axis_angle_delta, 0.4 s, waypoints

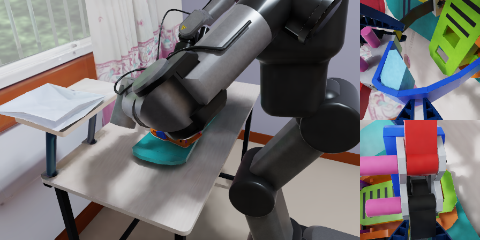R 366 -80 105, -1 66 -75, 89 -34 -31, 19. L 395 29 128, 22 -84 -50, -12 49 -86, 8. Camera -64 816 601, 35 -79 -50, -91 -41 0

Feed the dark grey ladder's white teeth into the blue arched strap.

right position: -0.1 -0.3 -0.2; rotation: -0.87 0.34 0.37 1.4; gripper: 1.3
left position: 0.0 -0.1 0.0; rotation: 0.09 0.68 0.73 0.8; gripper: 0.7
